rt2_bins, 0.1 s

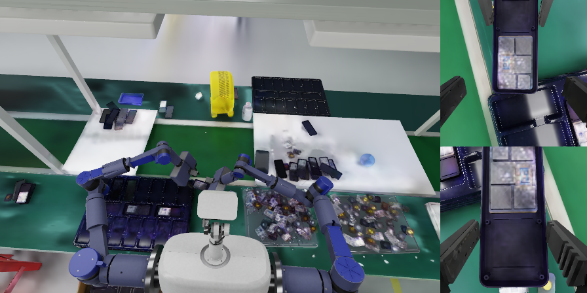R 436 65 160, 14 49 -86, 96 -29 -1, 51. L 456 144 196, -9 -42 -90, -97 26 -2, 74. Camera -83 -14 1308, 56 3 -83, 6 -100 1

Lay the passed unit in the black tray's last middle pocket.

0 128 128 128 128 128 128 220 128 126 120 130 129 128 25
